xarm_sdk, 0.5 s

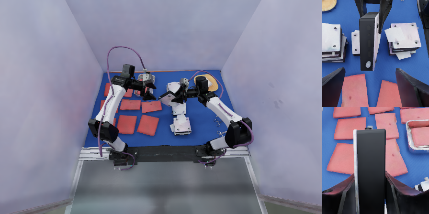R 306 -49 248, 9 97 -21, 99 -11 -8, 32. L 310 70 312, -1 -93 -36, -100 0 1, 75. Camera -140 45 955, 47 -1 -88, -4 -100 0
right.set_servo_cartesian([306.2, -49.3, 247.9, -158.2, -76.9, 62.2])
right.set_gripper_position(310)
left.set_servo_cartesian([310.3, 69.5, 311.7, 178.9, -68.9, -89.2])
left.set_gripper_position(734)

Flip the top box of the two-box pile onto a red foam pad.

right.set_servo_cartesian([302.7, -35.0, 253.5, -175.4, -77.7, 84.3])
right.set_gripper_position(158)
left.set_servo_cartesian([301.7, 62.6, 310.6, 176.4, -68.2, -86.5])
